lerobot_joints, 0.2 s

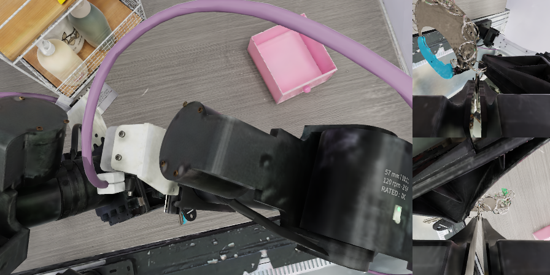R joints 61 99 127 -82 -7 -8, 167 21 346, 18 58 -80, 95 -32 -1, 9. L joints -37 78 99 -75 31 -56, 155 51 355, 9 -71 -70, 11 -69 71, 4. Camera 141 5 764, 18 -4 -98, -22 -98 0
{"right_j1.pos": 60.8, "right_j2.pos": 99.0, "right_j3.pos": 127.4, "right_j4.pos": -81.8, "right_j5.pos": -6.7, "right_j6.pos": -8.5, "right_grip.pos": 10, "left_j1.pos": -36.9, "left_j2.pos": 78.2, "left_j3.pos": 98.6, "left_j4.pos": -74.8, "left_j5.pos": 30.5, "left_j6.pos": -55.9, "left_grip.pos": 5}

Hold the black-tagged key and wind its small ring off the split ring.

{"right_j1.pos": 60.7, "right_j2.pos": 98.4, "right_j3.pos": 127.2, "right_j4.pos": -81.2, "right_j5.pos": -6.8, "right_j6.pos": -8.4, "right_grip.pos": 11, "left_j1.pos": -36.9, "left_j2.pos": 78.2, "left_j3.pos": 98.6, "left_j4.pos": -74.7, "left_j5.pos": 30.5, "left_j6.pos": -55.9, "left_grip.pos": 0}
